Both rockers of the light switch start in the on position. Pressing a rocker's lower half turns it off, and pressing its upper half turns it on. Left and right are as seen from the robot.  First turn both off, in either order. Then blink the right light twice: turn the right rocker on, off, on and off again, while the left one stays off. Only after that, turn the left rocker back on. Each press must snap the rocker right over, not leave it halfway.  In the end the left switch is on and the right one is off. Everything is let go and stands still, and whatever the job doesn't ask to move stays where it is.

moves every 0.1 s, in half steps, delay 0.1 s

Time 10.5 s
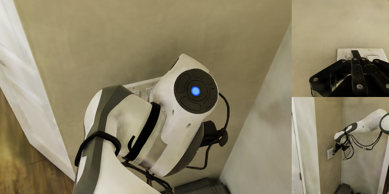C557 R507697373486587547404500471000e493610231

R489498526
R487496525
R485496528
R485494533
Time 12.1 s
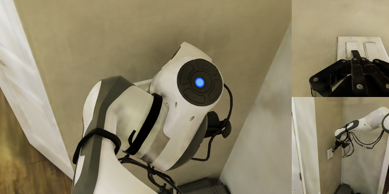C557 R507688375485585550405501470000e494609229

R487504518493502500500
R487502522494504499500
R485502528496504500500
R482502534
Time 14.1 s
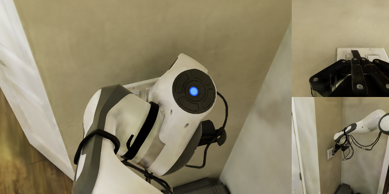C557 R507698375486587548404501471000e493610233

R486498524
R486498524
R486498524
R486498524
R486498524
R486498524
R486498524
R486498524
R486498524
R486498524
R491496495
R497492466
R501492444
R478472440
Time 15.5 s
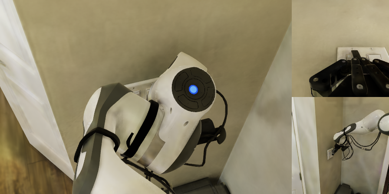C557 R507698375486587548404501471000e493610233

R454454437
R438444451
R428446464
R441464478
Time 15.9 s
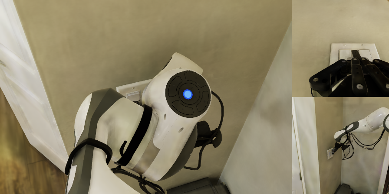C557 R502692372485585550404501470000e493609227

R460484490493502500500
R478496494491502499500
R487500502492502498500
R488498509494502499500
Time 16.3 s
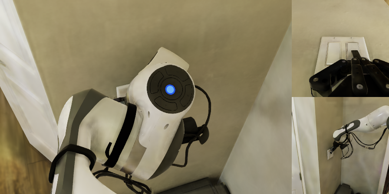C557 R496689371485585550405501470000e492608225

R485498514494502499500
R484498518494502499500
R483500520494502499500
R483500525
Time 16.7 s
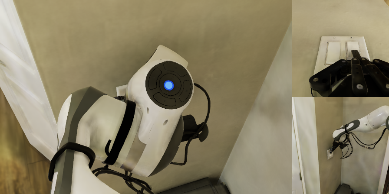C557 R496688372485586549405501470000e492608226

R483500525
R483500525
R483500525
R483500525
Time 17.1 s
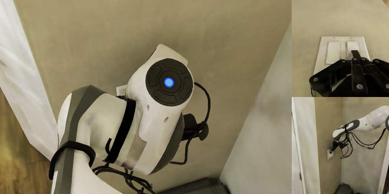C557 R496688372485586548405500469000e492608225

R483500525
R483500525
R483500525
R483500525
R491500495
R501500468
R506500452
R516488428498504499540
R526474406498504499540
R529470405498502499540
R537450401498502499540
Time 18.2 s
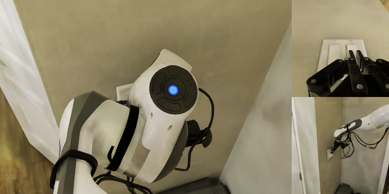C557 R498687367485586549404500471014e492608221

R542436399497500498540
R542432411495498497540
R539434421495498497540
R523460439495498497540
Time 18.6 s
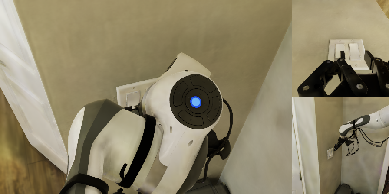C557 R504677359485585550404500472048e493607210

R511484455493498496534
R504502467493498496526
R503512472492498498517
R504512474492498498509
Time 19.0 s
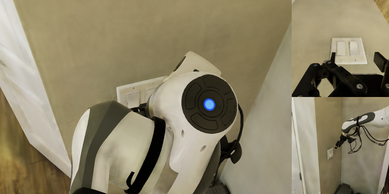C557 R506672355485585551404500471082e493607206

R504512474493498496500
R504508479495500497500
R501504482
R501500487
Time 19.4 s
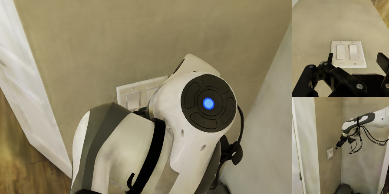C557 R506673353485586548405500470087e493607205

R501498491
R500498496
R498498499
hold
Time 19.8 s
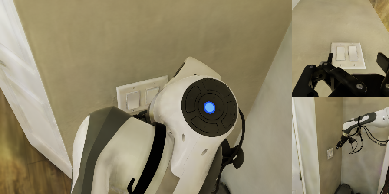C557 R506673352486587548405501470087e493607204

R498500503
R498500503
R498500503
R498500503
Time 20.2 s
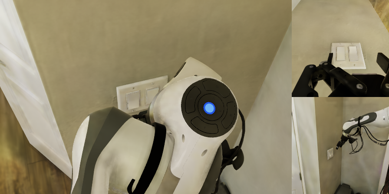C557 R506673351486587548404500471087e493607204

R498500503
R498500503
hold
hold
hold
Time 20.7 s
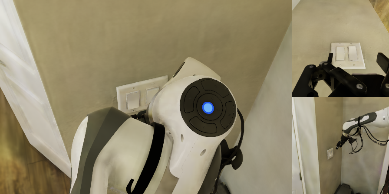C557 R506673351486587548404500471087e493607204

hold
hold
hold
hold
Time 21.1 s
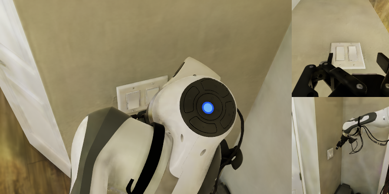C557 R506673352486587548404500471087e493607204

hold
hold
hold
hold
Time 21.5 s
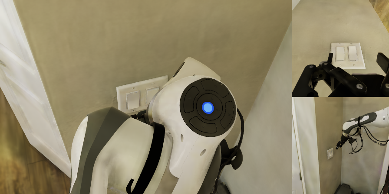C557 R506673352486587548404500471087e493607204

hold
hold
hold
hold
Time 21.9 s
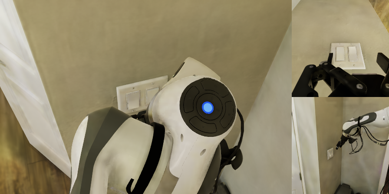C557 R506673352486587548404500471087e493607204

done
